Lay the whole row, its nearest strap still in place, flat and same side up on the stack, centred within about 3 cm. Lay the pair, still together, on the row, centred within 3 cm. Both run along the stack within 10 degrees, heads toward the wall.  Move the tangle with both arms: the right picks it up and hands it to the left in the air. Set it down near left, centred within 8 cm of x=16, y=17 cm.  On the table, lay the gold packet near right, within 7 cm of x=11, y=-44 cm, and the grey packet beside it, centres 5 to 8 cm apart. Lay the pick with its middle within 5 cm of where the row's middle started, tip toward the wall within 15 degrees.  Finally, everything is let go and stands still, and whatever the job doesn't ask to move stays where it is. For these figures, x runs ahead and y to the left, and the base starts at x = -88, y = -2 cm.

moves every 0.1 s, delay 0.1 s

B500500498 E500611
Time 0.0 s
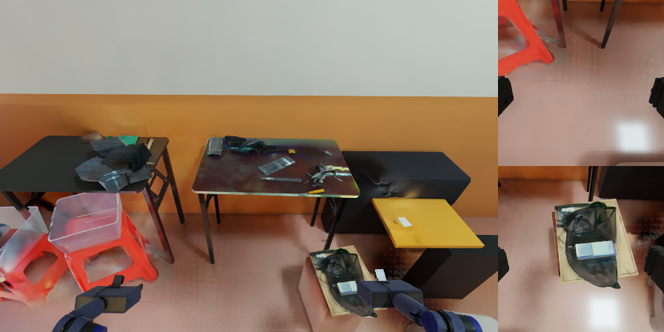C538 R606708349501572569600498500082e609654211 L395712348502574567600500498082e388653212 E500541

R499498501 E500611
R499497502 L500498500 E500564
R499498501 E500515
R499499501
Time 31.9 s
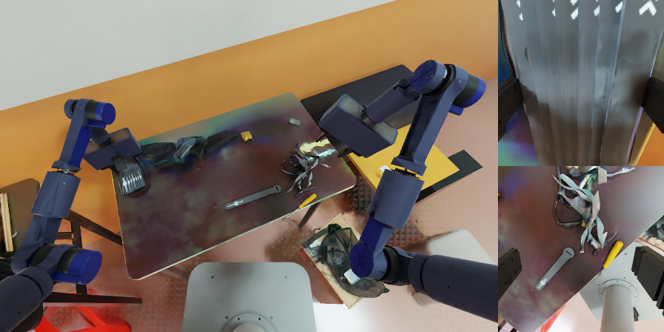C560 R555638343475595516583530452067e563625267 L392685353500600500412500452068e393632268 E500560

L500501500500500500511
hold
L499502499
hold
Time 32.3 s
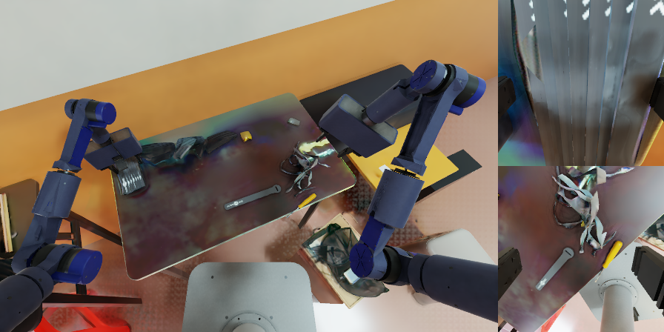C560 R555638343475595516583530452067e563625267 L393685353501600501412501452079e394632268 E500560

hold
L499497499
L499493499
L500486500
L500480500
L514468496500492500463
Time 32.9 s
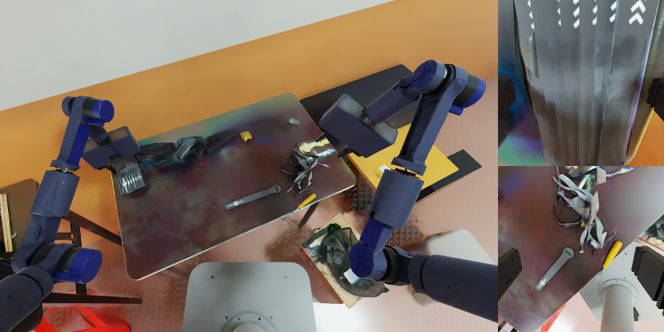C560 R555638343475595516583530452067e563625267 L393680352500600499412500452079e395631269 E500560

L528459493500484500463
L533458493500483500477
L533457493500483500493
L519476497500491500500
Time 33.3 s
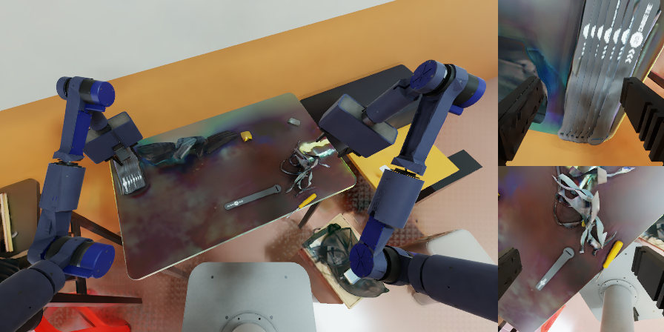C560 R555638343475595516583530452067e563625267 L405661349500600499428499431045e402630272 E500560

L505495500
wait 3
L501501500e500501499
L505502501500499500500e501501499
L510502502500497500500e502500500
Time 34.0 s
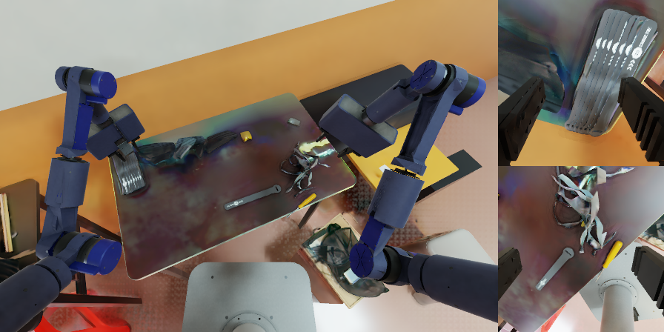C560 R555638343475595516583530452067e563625267 L407659349500600500429500429043e406628273 E500560

L516503502501496500500e504500500
L522503503501495500500e505500500
L526504503500494499500e506498501
L530505503500493499500e508498501
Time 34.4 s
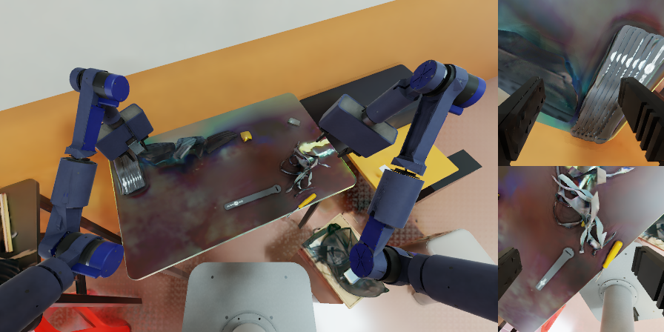C560 R555638343475595516583530452067e563625267 L414660350500600501435501424043e407628273 E500560

L534505502500492500500e509498501
L538506501501491500500e510498501
L541507500501490500500e510498501
L542507498500490500500e511497502
